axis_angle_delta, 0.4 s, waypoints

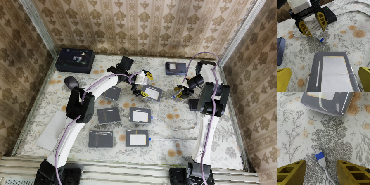R 444 -290 41, -8 64 -77, 99 13 0, 41. L 447 -119 99, -14 -89 -43, -93 27 -25, 92. Camera -83 -50 884, 53 -1 -85, 0 -100 1

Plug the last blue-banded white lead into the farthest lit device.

right position: 0.0 0.0 0.0; gripper: 4.0
left position: -0.2 0.4 0.2; rotation: -0.20 0.80 -0.57 1.2; gripper: 9.3
